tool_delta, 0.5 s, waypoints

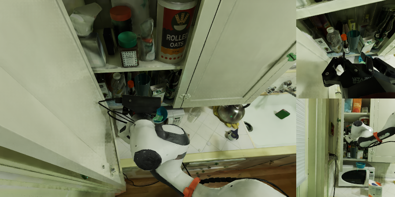R -43 562 363, -13 52 84, 98 18 4, 66. Camera 1088, 1 82 57, 100 -1 0

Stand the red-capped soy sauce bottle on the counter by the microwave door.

R536466523510512471499
